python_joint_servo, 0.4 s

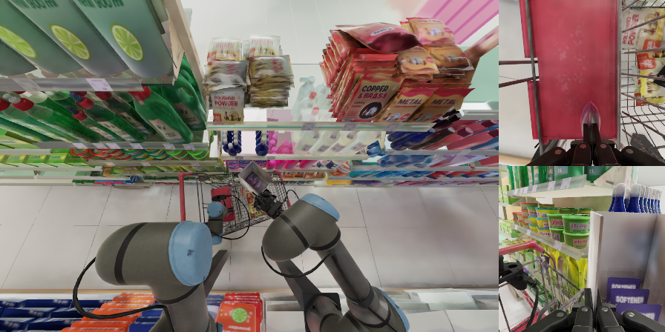R joints -53 -160 -121 91 101 -5, 530 -15 205, 67 72 -16, 73 -68 4, 3. L joints -89 -141 -128 -2 91 -11, 432 182 0, 0 0 -100, 20 -98 0, 3. Camera 403 9 1011, 34 1 -94, 0 -100 0
right.servo_j([-0.931, -2.794, -2.119, 1.580, 1.762, -0.081])
right.gripper.move(0.003)
left.servo_j([-1.553, -2.464, -2.241, -0.033, 1.580, -0.188])
left.gripper.move(0.003)

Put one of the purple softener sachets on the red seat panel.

right.gripper.move(0.000)
left.servo_j([-1.550, -2.519, -2.224, -0.003, 1.579, -0.202])
left.gripper.move(0.002)
